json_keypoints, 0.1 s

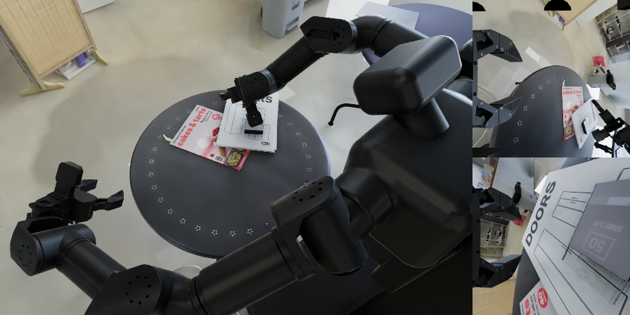R 662 -153 49, 62 -41 -67, 40 90 -18, 76. L 539 444 139, 41 -58 -71, -88 -46 -13, 76. Camera -59 484 981, 43 -38 -82, -66 -75 0
{"right": {"points": [588.0, -103.8, 129.6, 643.0, -196.0, 57.6, 681.2, -109.1, 40.1]}, "left": {"points": [489.9, 513.6, 224.3, 496.6, 422.2, 133.1, 581.1, 466.5, 145.6]}}

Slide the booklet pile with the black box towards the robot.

{"right": {"points": [600.1, -93.2, 121.1, 656.9, -185.2, 50.0, 691.9, -96.8, 29.9]}, "left": {"points": [489.9, 513.7, 224.2, 496.9, 422.3, 133.1, 580.8, 466.4, 145.5]}}
